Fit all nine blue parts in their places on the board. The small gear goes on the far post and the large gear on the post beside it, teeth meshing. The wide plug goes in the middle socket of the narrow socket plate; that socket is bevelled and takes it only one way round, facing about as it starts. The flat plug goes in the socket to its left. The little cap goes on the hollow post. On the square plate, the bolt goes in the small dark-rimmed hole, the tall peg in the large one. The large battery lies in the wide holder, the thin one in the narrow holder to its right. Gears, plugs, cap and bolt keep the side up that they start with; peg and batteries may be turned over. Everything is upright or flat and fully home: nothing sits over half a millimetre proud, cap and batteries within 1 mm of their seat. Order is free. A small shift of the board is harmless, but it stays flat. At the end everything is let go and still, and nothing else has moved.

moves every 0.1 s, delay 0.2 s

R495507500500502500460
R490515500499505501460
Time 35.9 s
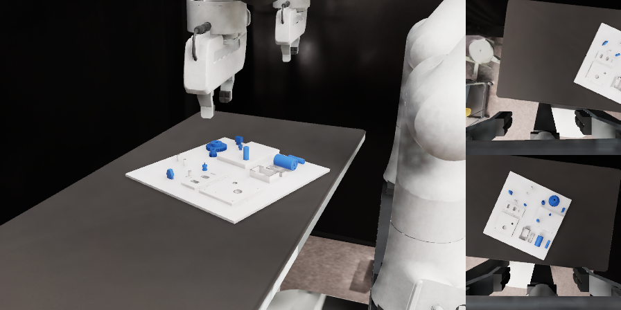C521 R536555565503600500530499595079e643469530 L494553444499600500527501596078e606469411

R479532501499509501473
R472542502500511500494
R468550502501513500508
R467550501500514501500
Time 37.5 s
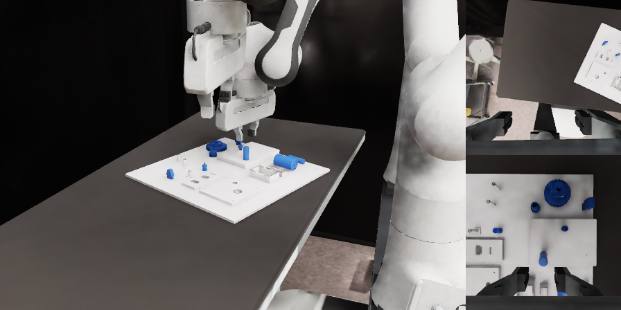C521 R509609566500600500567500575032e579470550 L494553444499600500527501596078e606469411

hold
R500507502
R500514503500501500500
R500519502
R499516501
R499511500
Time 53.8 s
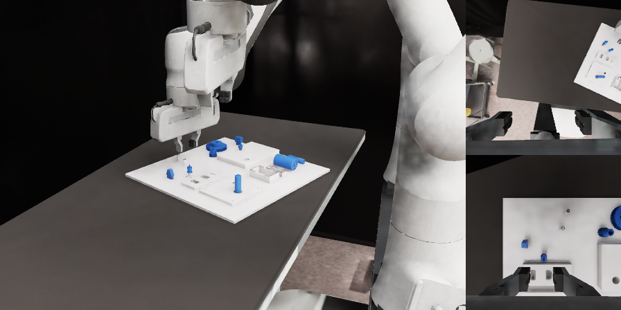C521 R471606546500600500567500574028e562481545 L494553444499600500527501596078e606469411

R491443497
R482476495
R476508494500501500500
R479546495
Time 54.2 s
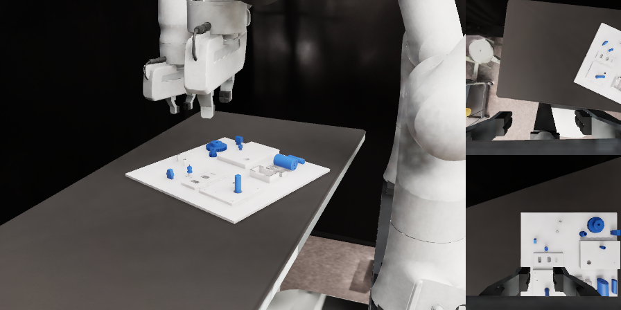C521 R468582545500600500567500574028e570474544 L494553444499600500527501596078e606469411

R486557497
R495554500
R496549500
R497539500
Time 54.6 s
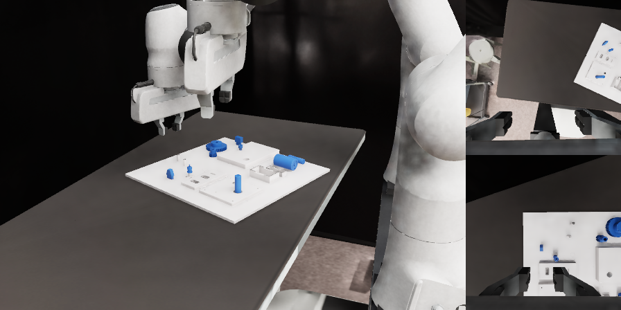C521 R461600543500600500568500574028e560482545 L494553444499600500527501596078e606469411

R497533500
R498523501
R499516501
R499507500
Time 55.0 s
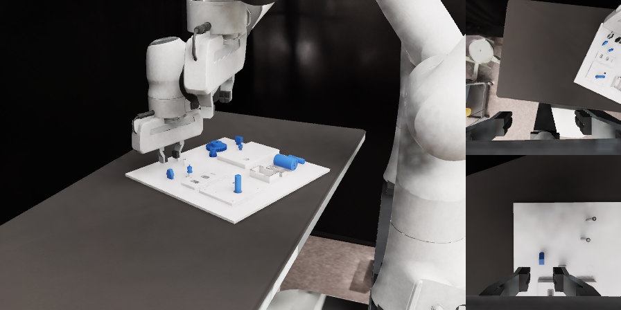C521 R461616543500600500568500574028e551490545 L494553444499600500527501596078e606469411

hold
hold
hold
hold
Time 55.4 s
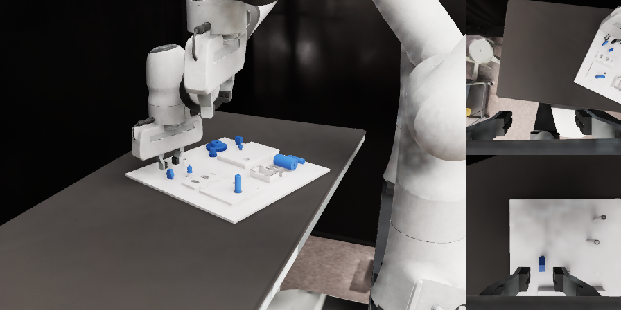C521 R460619543500600500568500574028e549493545 L494553444499600500527501596078e606469411

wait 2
R500503500
R500507500
R500509499
R499506499
R499504500
R499505500
R499506500
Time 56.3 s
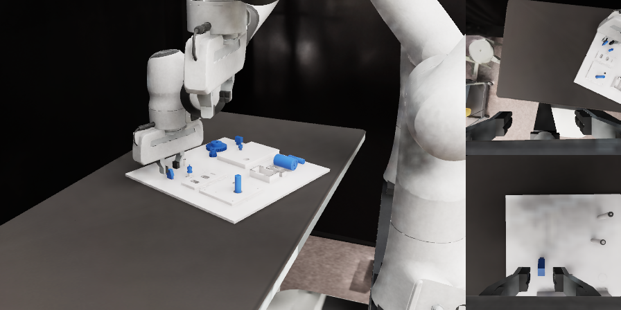C521 R461622543500600500568500574028e548494545 L494553444499600500527501596078e606469411

R498505500
R499503500
R499502500500499500472
R499501500500499500472
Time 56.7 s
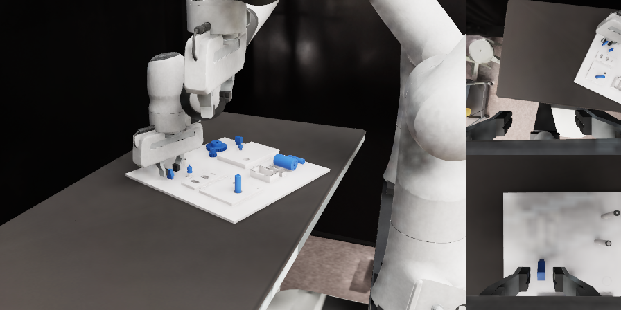C521 R461624543500600500568500574028e547495545 L494553444499600500527501596078e606469411

R499500500500500500488
R499500500500500500492
R500500500500500500492
R500500500500500500492
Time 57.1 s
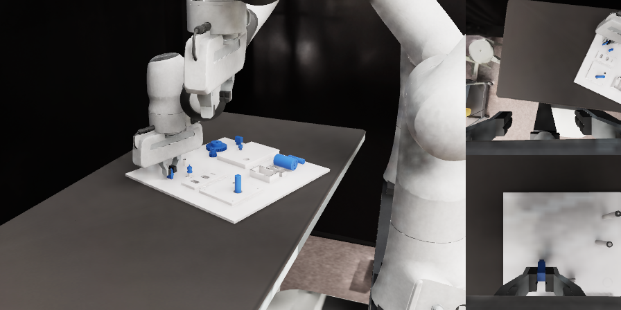C521 R460624543500600500567500574009e548495545 L494553444499600500527501596078e606469411

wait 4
R500496500
R500492500
R507485496
R515482492
R528486485
R534492481
R532500483
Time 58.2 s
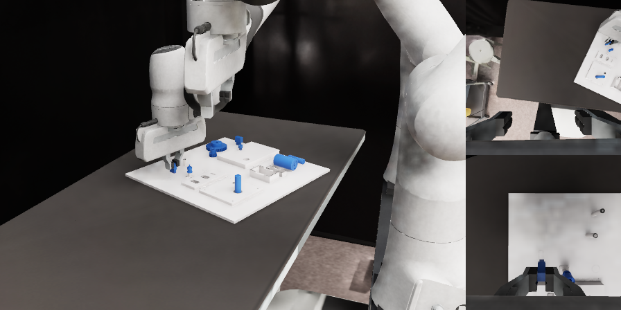C521 R464619541500600500567500574009e551491544 L494553444499600500527501596078e606469411

R525503487
R514505494
R508506496
R503503498
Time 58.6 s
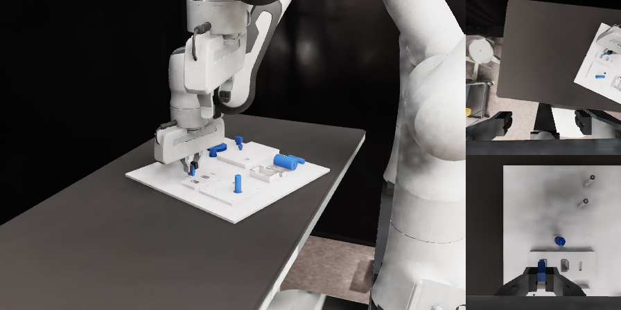C521 R475619534500600500567500574009e556485541 L494553444499600500527501596078e606469411

hold
hold
hold
hold
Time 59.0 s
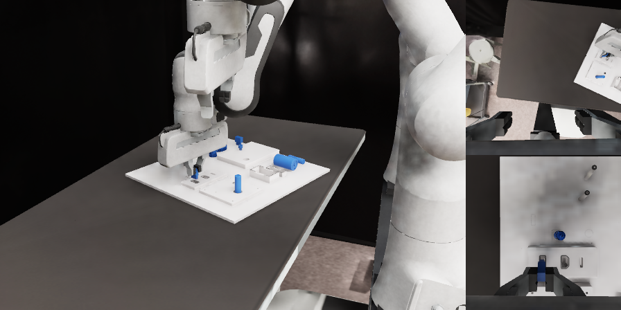C521 R477620533500600500567500574009e556485541 L494553444499600500527501596078e606469411

hold
R500503500
R500506501
R499505501
R499504500
R499502499
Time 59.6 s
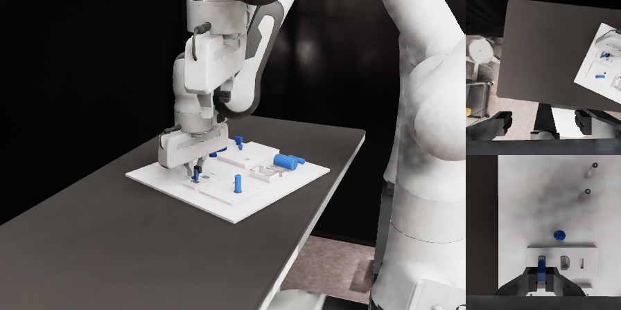C521 R477621534500600500567500574009e555486541 L494553444499600500527501596078e606469411

R500503500
R499504500
R499504500
R499504500
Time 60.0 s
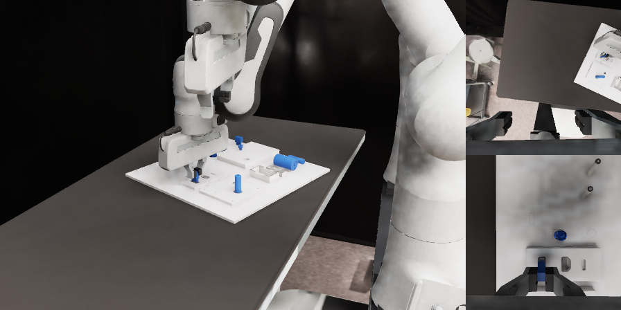C521 R477622533500600500567500574009e555486541 L494553444499600500527501596078e606469411

R499503500
hold
hold
hold
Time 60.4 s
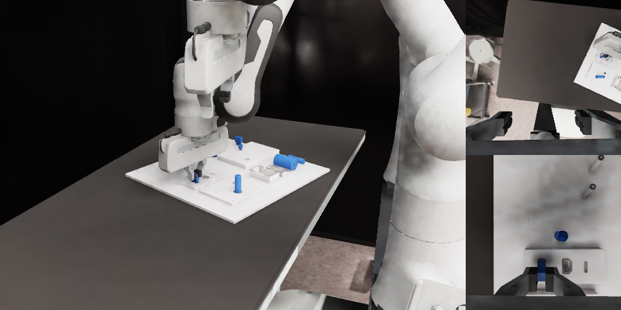C521 R477623534500600500567500574009e554487541 L494553444499600500527501596078e606469411

R499502500
R500503500
R500503500
R500503500
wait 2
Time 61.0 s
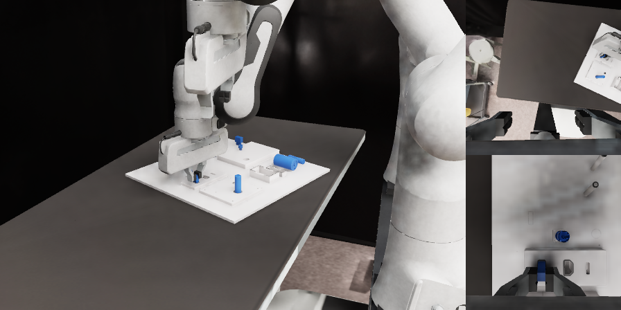C521 R477624533500600500567500574009e553488541 L494553444499600500527501596078e606469411

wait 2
R499500500500499500514
R500499500500499500512
R500499500500500500511
hold
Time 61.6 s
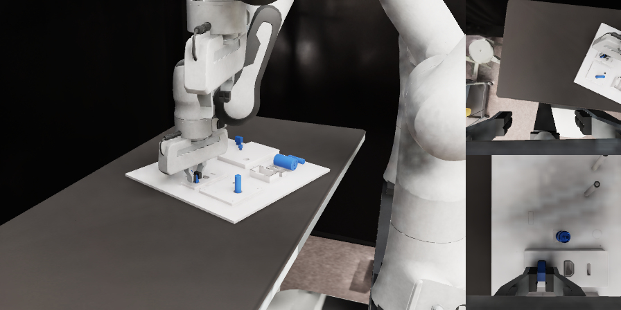C521 R477624533500600500567500574015e553488541 L494553444499600500527501596078e606469411

hold
hold
hold
R500496500
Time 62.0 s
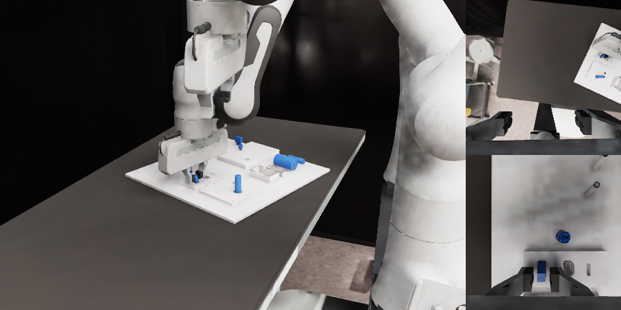C521 R477624534500600500567500574020e553488541 L494553444499600500527501596078e606469411

R500493500
R501488500
R502486499
R504484510499500500514
R505483522499500500514
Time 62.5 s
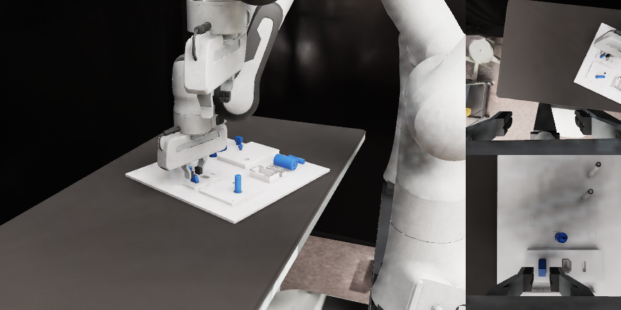C521 R476621534500600501567500574020e555486541 L494553444499600500527501596078e606469411

R509486543499500500508
R511491553
R513497558
R512500557
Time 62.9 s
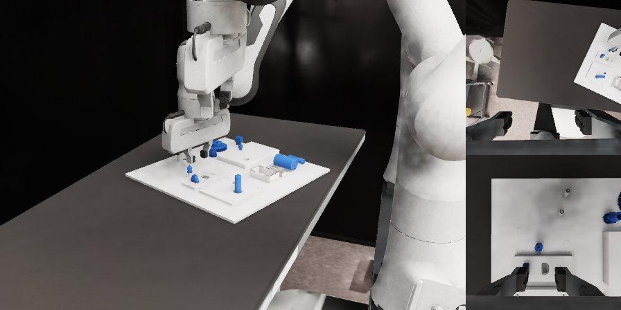C521 R479615546500600500567500574033e560482545 L494553444499600500527501596078e606469411

R511503552
R510506548
R507510538
R504512530
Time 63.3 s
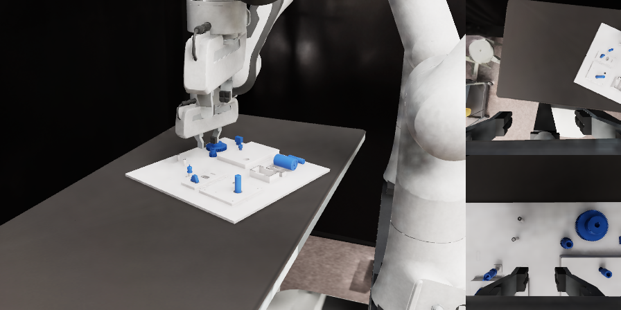C521 R484615570500600500567500574033e563481554 L494553444499600500527501596078e606469411

R501512516
R501510508
R500506502
R499502501
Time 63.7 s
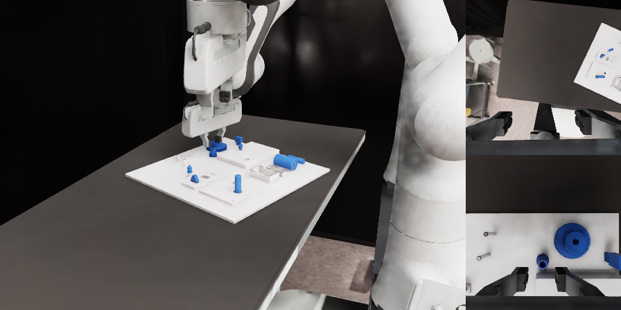C521 R486619581500600500567500574033e561483559 L494553444499600500527501596078e606469411

hold
hold
hold
hold
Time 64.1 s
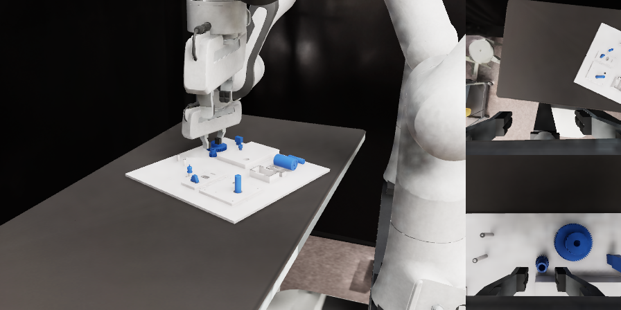C521 R486620581500600500567501574033e560484559 L494553444499600500527501596078e606469411

R500504500
R500507500
R499509500
R499505501
R499504501
R499505500
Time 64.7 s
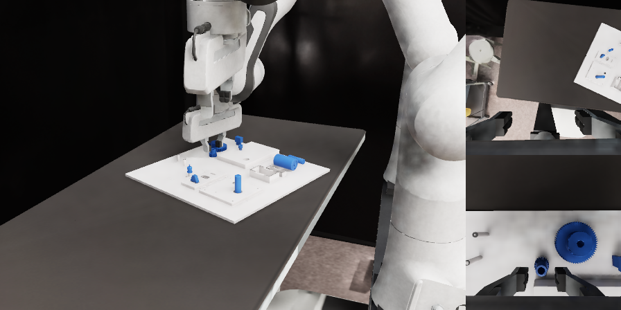C521 R486623581500600499567501574033e559485560 L494553444499600500527501596078e606469411

R499506500
R499504500
R499502500
R499501500501500500467
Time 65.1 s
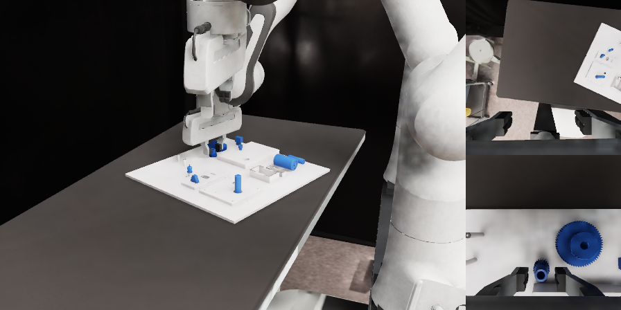C521 R486625581500600499567501574033e558487560 L494553444499600500527501596078e606469411

R500501500501500500467
R499500500501500500484
R499500500500500500486
R500500500500500500486
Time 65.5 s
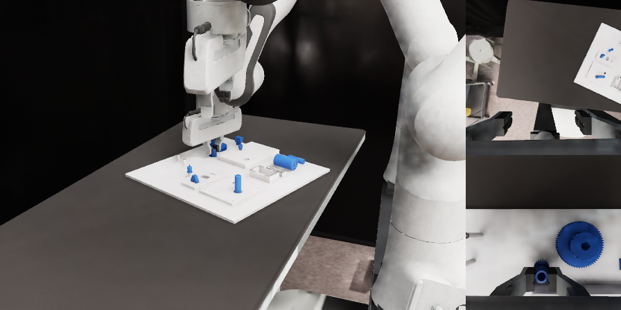C521 R486625581500600500567500574014e558487560 L494553444499600500527501596078e606469411

R500500500500500500486
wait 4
R500496500
R500492500
R492481497
R484474493
R466478486
R455487481
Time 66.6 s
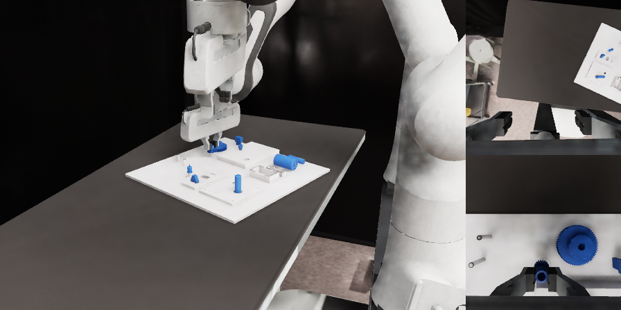C521 R484620581499600500567501574014e559486559 L494553444499600500527501596078e606469411

R456500482
R464505487
R480507495
R487508497
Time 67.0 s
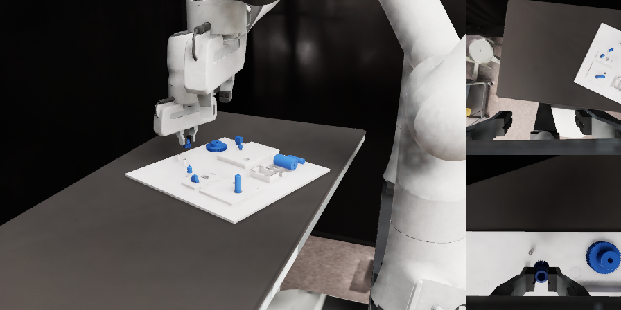C521 R467616573500600500567501574014e555488556 L494553444499600500527501596078e606469411

R496505499
R498501500
hold
hold
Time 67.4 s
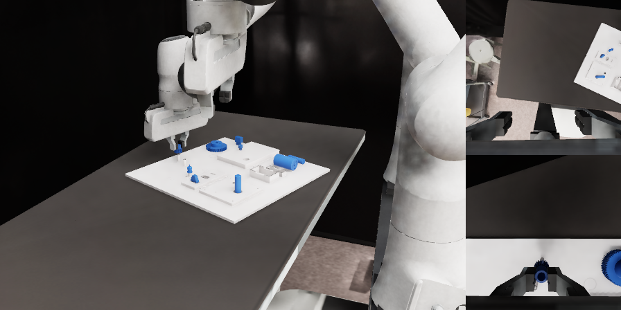C521 R463618572500600499567500574014e551492556 L494553444499600500527501596078e606469411

hold
hold
hold
hold
hold
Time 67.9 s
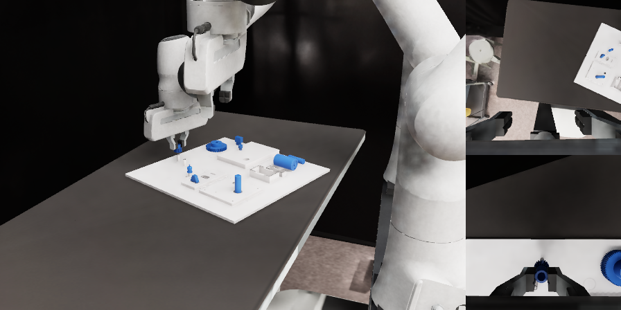C521 R463618572500600500567500574014e551492556 L494553444499600500527501596078e606469411

hold
R500503500
R500506500
R499506500
R498505500
R498503500
R499503500
R499504500
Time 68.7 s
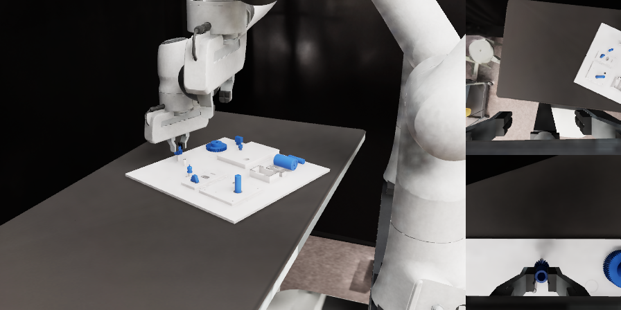C521 R463620572500600500567500574014e551493556 L494553444499600500527501596078e606469411

R498504500
R498505500
R498504500
R499502500
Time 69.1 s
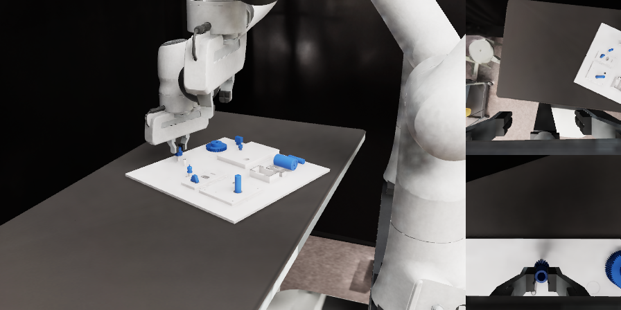C521 R463621572500600500567500574014e550494556 L494553444499600500527501596078e606469411

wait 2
R499503500
R499506500
R499507500
R499508501
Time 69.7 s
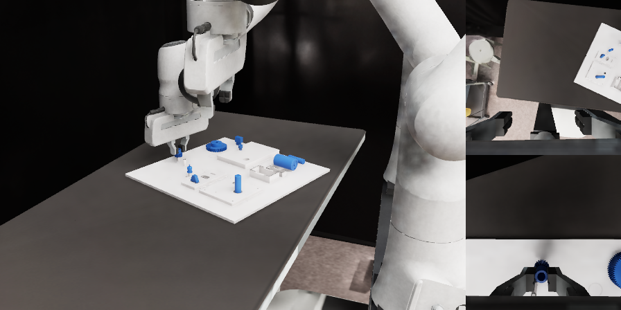C521 R463622572500600500567500574014e550494556 L494553444499600500527501596078e606469411

R499507501
R499506500
R499504500
hold
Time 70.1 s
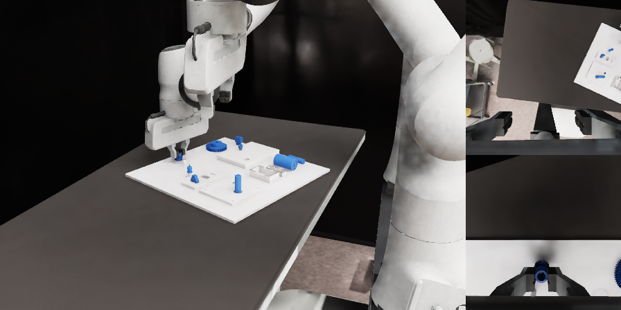C521 R463624572500600500567500574014e549496556 L494553444499600500527501596078e606469411

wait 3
R499501500500500500518
R500501500500500500518
R500501500500500500518
hold
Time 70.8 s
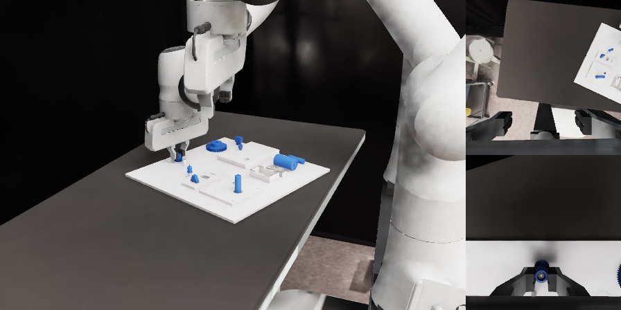C521 R463625572500600500567500574023e548496556 L494553444499600500527501596078e606469411

hold
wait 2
R500495500
R500492500
R506480505500500499519
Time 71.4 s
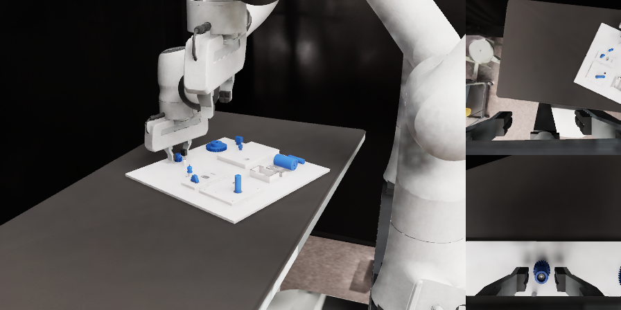C521 R462625572500600500567500574033e549496556 L494553444499600500527501596078e606469411

R512473509500500499519
R529473525500500500511
R541479536
R547495542
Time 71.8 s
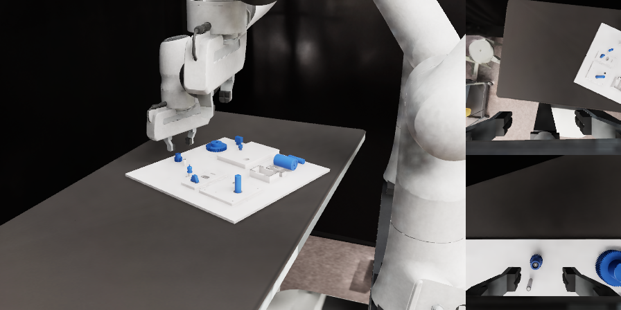C521 R465617576501600500567499574052e553491557 L494553444499600500527501596078e606469411

R542502538
R531512526
R524516520
R511516510
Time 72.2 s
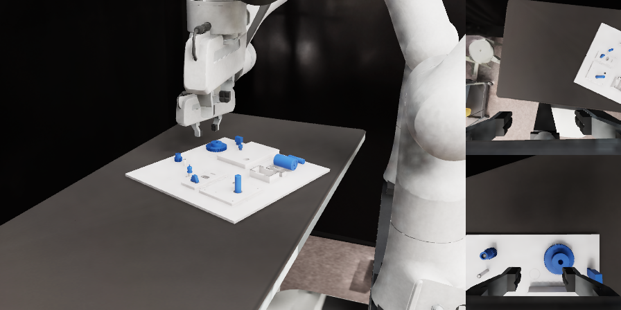C521 R483615592501600500567499574052e561484561 L494553444499600500527501596078e606469411

R504515505
R499507500
R499502500
hold
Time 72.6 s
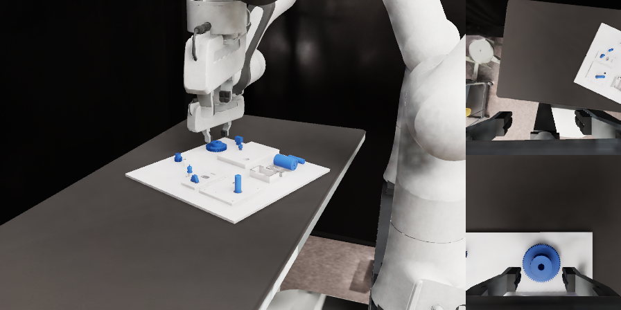C521 R488621596500600500567500574052e561486564 L494553444499600500527501596078e606469411

hold
hold
R500503500
R500506500
R500508500
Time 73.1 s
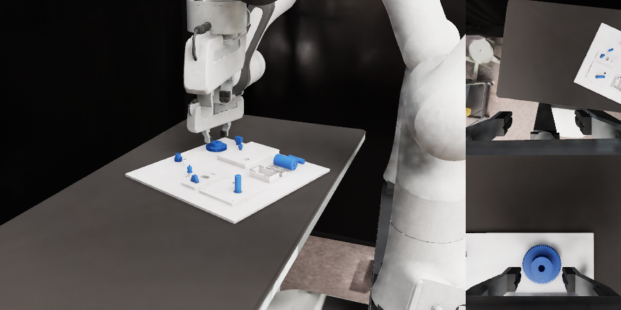C521 R488621596500600500567500574052e561486565 L494553444499600500527501596078e606469411

R499508500
R499507501
R499505501
R499504501
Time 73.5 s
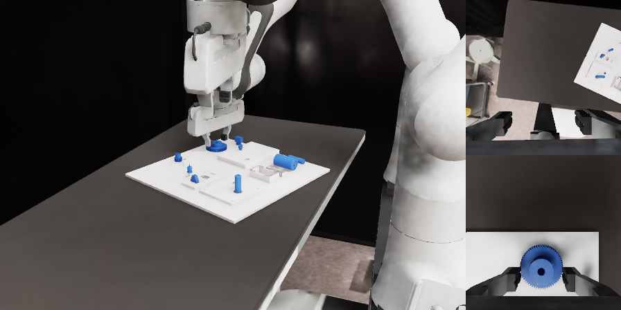C521 R488624596500600500567500574052e559487565 L494553444499600500527501596078e606469411

R499503500
R499502500500500500460
R499501500500500500460
R499500501500500500465
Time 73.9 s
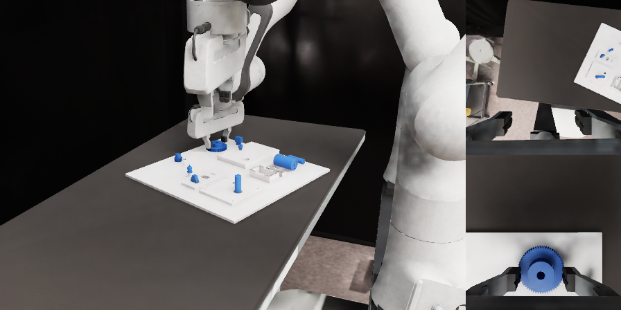C521 R488625596500600500567500574044e559488566 L494553444499600500527501596078e606469411

R500501500500500500469
R500501500500500500469
R500500500500500500469
hold
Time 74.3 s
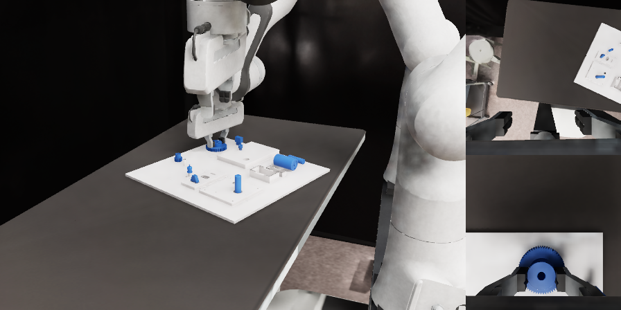C521 R488625596500600500567500574032e559488565 L494553444499600500527501596078e606469411

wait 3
R500496500
R500492500
R495482492
R492474484
R480475464
R473482451500501500490
R469494447500502500490
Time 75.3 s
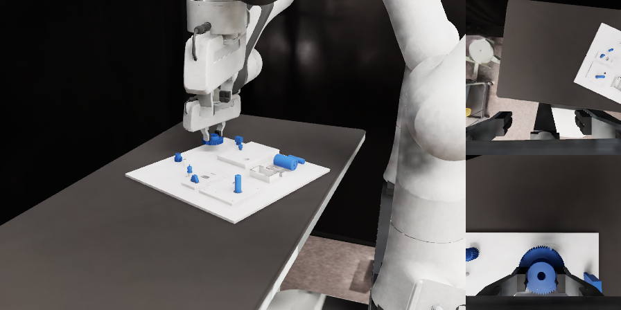C521 R485617592500600500567500574032e560485562 L494553444499600500527501596078e606469411

R471499452
R477505466
R480507472
R488509483
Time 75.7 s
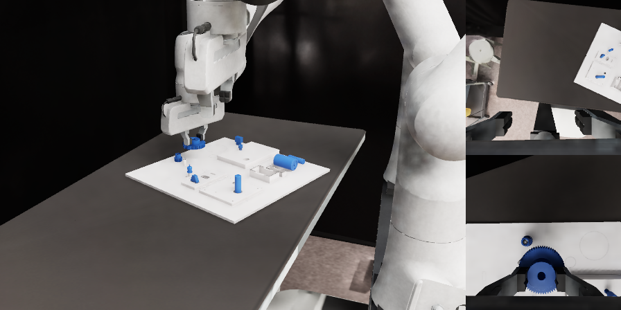C521 R472614571500600500568501573032e558485554 L494553444499600500527501596078e606469411

R494509491500501499490
R499505499
hold
hold
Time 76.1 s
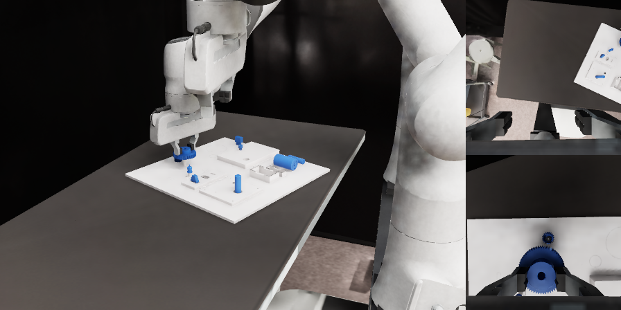C521 R468618564500600499568500573032e554489551 L494553444499600500527501596078e606469411

hold
hold
R500502500
R500505500500499500490
R500507500
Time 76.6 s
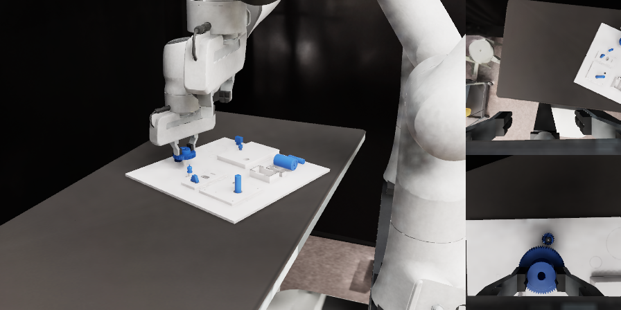C521 R468618564501600500569500573032e553489551 L494553444499600500527501596078e606469411

R499506500
R499503500
R499502500
R499504500
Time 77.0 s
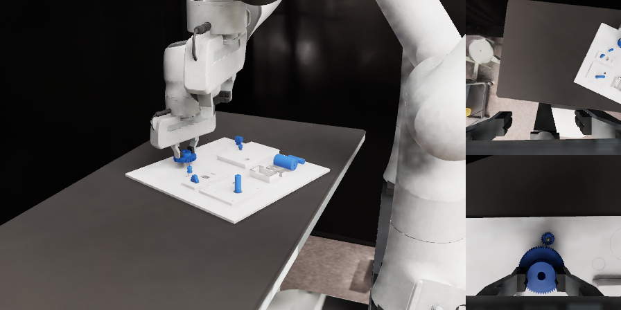C521 R468620564501600500568500573032e552490552 L494553444499600500527501596078e606469411

R499505500
R499504501
R499501500
hold
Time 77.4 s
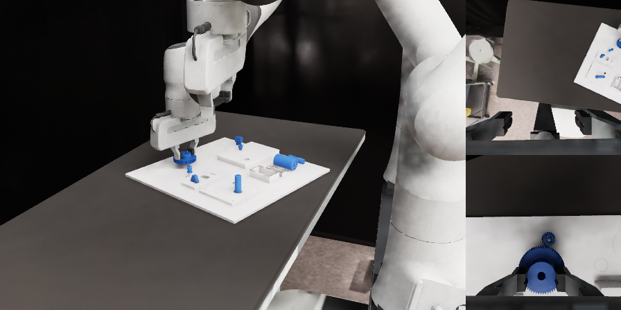C521 R468621564501600500568500573032e552491552 L494553444499600500527501596078e606469411

hold
R499503500
R499505500
R499506500
R499506500
R499503500
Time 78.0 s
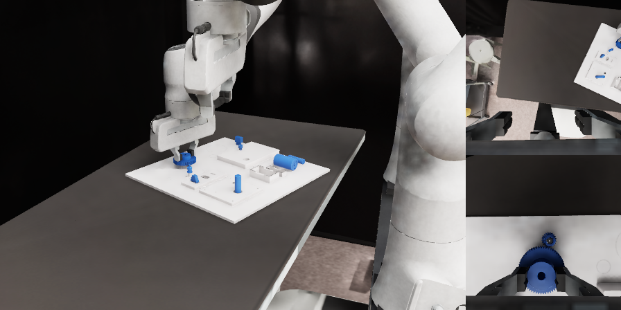C521 R468622564501600499568500573032e551491552 L494553444499600500527501596078e606469411

hold
hold
hold
hold
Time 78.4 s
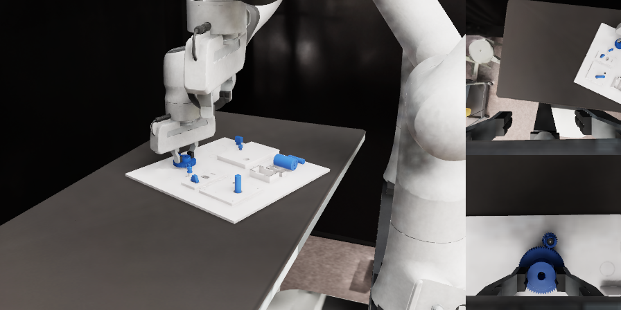C521 R468624564501600499568500573032e551492552 L494553444499600500527501596078e606469411

hold
R500503500
R500505500
R500505501
R500503501
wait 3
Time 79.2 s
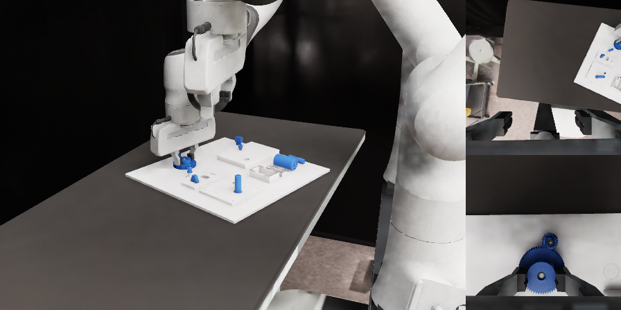C521 R468625564501600499568500573032e550493552 L494553444499600500527501596078e606469411

hold
R500500500500500500515
R500500500500500500515
R500500500500500500515
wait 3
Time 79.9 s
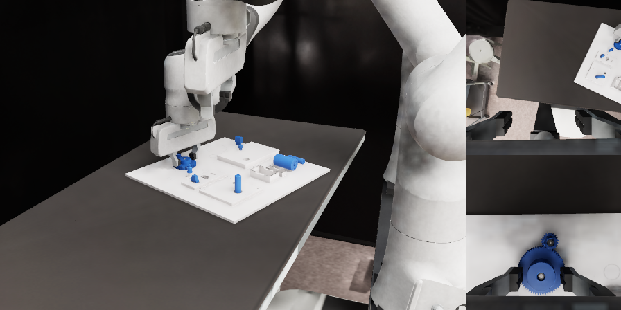C521 R468625564501600499568500573047e550493552 L494553444499600500527501596078e606469411

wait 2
R501496500
R500493500
R501489500
R501488500
R507484506500500500485
